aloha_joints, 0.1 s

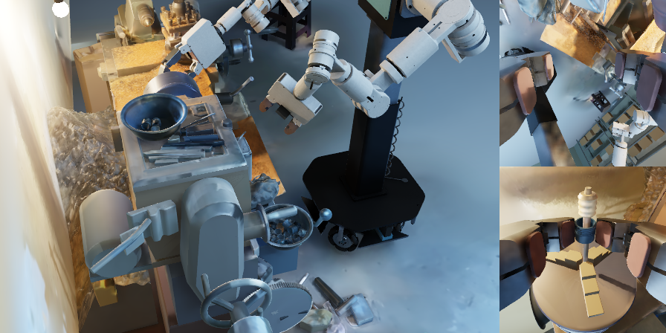R joints 143 -83 26 66 6 -33 -30, 880 -88 977, 83 39 -40, -45 4 -89, 26. L joints -142 -84 84 -85 -51 129 -65, 563 299 1022, 2 -62 -79, 57 -64 52, 101. Torso joints 339. Base. Head 0 35. Camera 1120 1808 2258, -22 -71 -67, -96 29 0
[-2.472, -1.470, 1.469, -1.485, -0.890, 2.247, -1.129, 0.99, 2.498, -1.443, 0.446, 1.145, 0.103, -0.584, -0.530, 0.26, 0.339, 0.000, 0.000, 0.000, 0.000, 0.611]

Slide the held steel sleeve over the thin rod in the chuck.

[-2.472, -1.470, 1.469, -1.485, -0.890, 2.247, -1.129, 0.99, 2.496, -1.448, 0.446, 1.139, 0.096, -0.583, -0.527, 0.26, 0.339, 0.000, 0.000, 0.000, 0.002, 0.612]
